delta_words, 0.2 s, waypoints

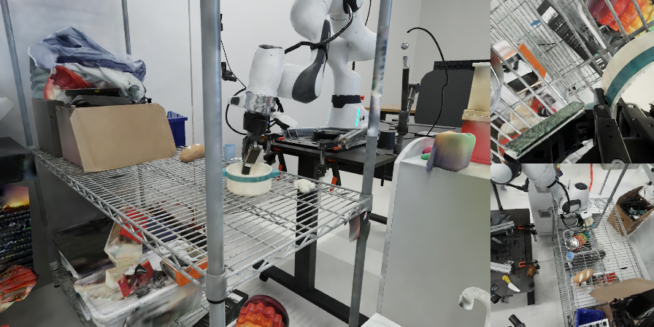R 0 249 877, -20 98 -3, 18 1 -98, 5. Camera 293, 0 25 97, 100 0 0

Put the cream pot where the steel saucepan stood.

R left 2 down 3 near 2 tipaway 0 close 5
